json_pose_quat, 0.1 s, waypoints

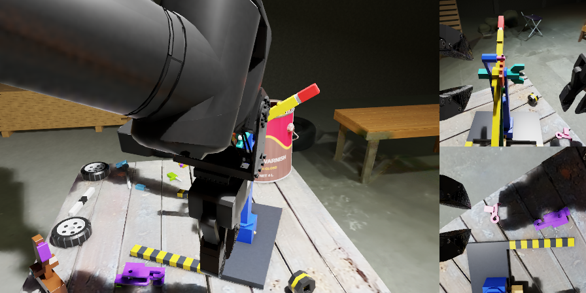R 490 -233 117, 3 16 -99, 51 85 15, 30. L 541 1 300, 65 -43 -63, -56 30 -77, 39. Camera 424 -588 467, 16 90 -41, 99 -17 0
{"right": {"position": [0.490, -0.233, 0.117], "rotation": [0.008, -0.267, -0.960, -0.080], "gripper": 0.030}, "left": {"position": [0.541, 0.001, 0.300], "rotation": [0.191, -0.450, 0.783, -0.385], "gripper": 0.039}}

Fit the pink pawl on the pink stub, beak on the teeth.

{"right": {"position": [0.485, -0.244, 0.061], "rotation": [0.081, -0.339, -0.937, -0.030], "gripper": 0.031}, "left": {"position": [0.540, 0.001, 0.300], "rotation": [0.186, -0.450, 0.784, -0.386]}}
